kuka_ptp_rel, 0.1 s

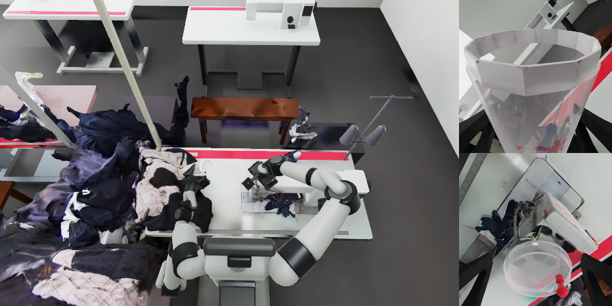R joints -97 42 -103 -101 8 6 -56, 387 -113 260, 0 -1 -100, 76 65 0, 88. L joints 34 26 6 -132 -30 -5 -11, 465 195 212, 97 -25 -4, -20 -66 -72, 72. Camera -129 19 1349, 52 2 -85, 3 -100 0

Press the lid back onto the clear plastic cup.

R: PTP_REL {A1 0.25, A2 -0.11, A3 -0.11, A4 0.07, A5 -0.16, A6 0.04, A7 0.27}
R: GRIP(90.0)
L: PTP_REL {A1 -0.10, A2 -0.88, A3 -1.08, A4 0.12, A5 0.12, A6 0.76, A7 0.07}
L: GRIP(68.1)
